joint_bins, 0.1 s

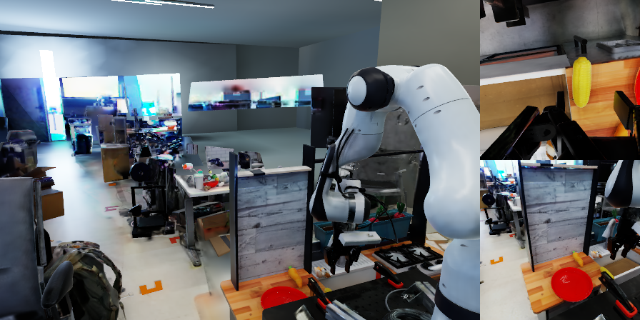R joints 4 35 -6 -136 29 168 -24, 455 -47 137, -2 5 -100, 9 99 4, 55. Camera -351 598 763, 93 -30 -22, -31 -95 0

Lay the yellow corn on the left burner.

128 132 129 131 128 129 129 158
